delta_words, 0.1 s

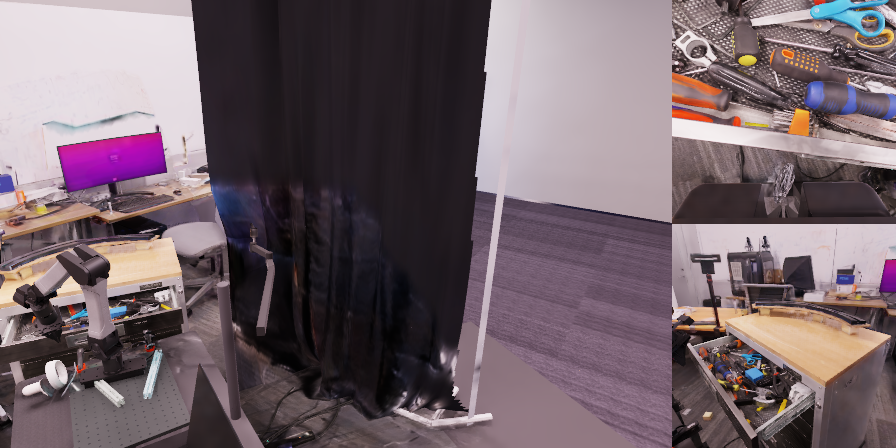R -1009 958 1380, -19 86 48, 84 -11 54, 3. Camera 904, 0 35 94, 100 0 0

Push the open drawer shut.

R left 40 down 8 away 9 ccw 2 tipleft 8 close 3
